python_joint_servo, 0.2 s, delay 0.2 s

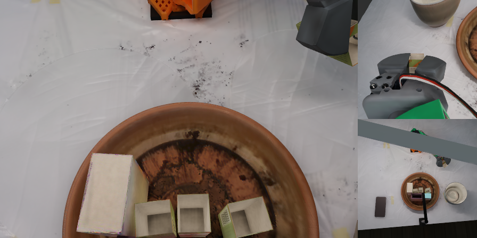R joints -48 -29 30 47 66, 172 169 122, 47 49 -73, 43 -85 -30, 25. Camera 363 -8 359, -42 -1 -91, 4 100 -3
arm.servo_j([-0.833, -0.502, 0.520, 0.813, 1.145])
arm.gripper.move(0.025)

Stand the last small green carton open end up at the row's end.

arm.servo_j([-0.725, -0.560, 0.692, 0.506, 1.428])
arm.gripper.move(0.014)
